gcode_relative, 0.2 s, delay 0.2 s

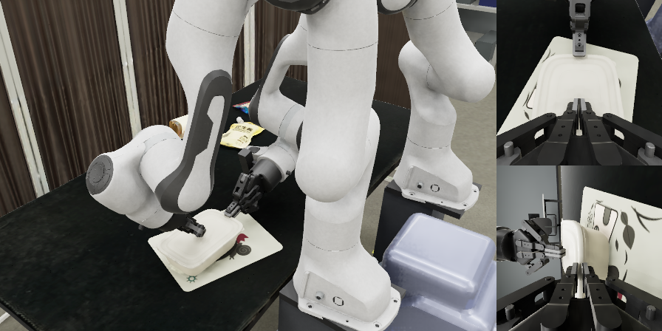R 276 231 59, 1 95 -30, 0 -30 -95, 6. L 278 347 75, -3 -64 -76, -100 2 2, 1. Camera -356 947 781, 54 -66 -53, -78 -63 0

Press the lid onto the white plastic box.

T1 G91 G1 X-0.6 Y-3.7 Z0.4 A-0.2 B0.1 C0.2 S23.4
T2 G91 G1 X-0.1 Y0.7 Z4.5 A0.0 B0.0 C0.0 S0.5
